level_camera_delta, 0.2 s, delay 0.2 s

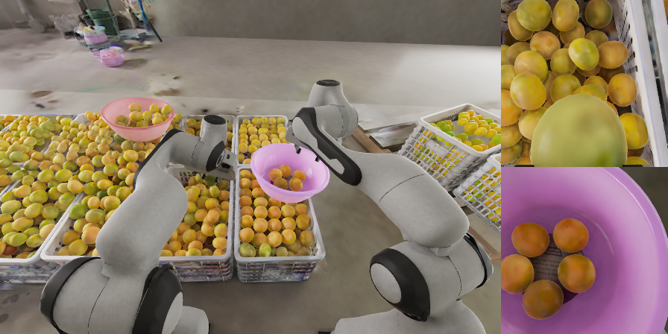R 230 549 599, 0 100 0, 83 0 -55, 66. L -153 644 556, -17 98 1, 97 17 -16, 44. Camera 1083, 1 72 69, 100 -1 0

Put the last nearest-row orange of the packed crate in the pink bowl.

R500500500500500500502 L548503461501497496497
